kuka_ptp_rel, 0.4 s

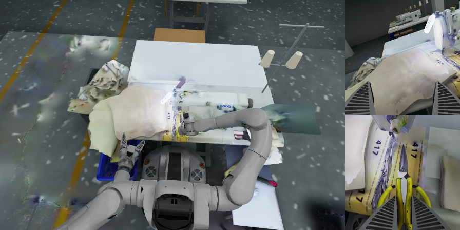R joints 29 -30 -135 -123 152 3 -50, 496 -45 58, 41 8 -91, 19 -98 0, 25. L joints 168 45 -24 -166 -26 20 35, 364 261 177, 93 0 -36, -11 -95 -30, 118. Camera -124 14 1257, 52 2 -85, 6 -100 2

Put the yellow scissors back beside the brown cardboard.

R: PTP_REL {A1 10.27, A2 -15.84, A3 -14.56, A4 -4.10, A5 -11.44, A6 -8.62, A7 7.84}
R: GRIP(14.1)
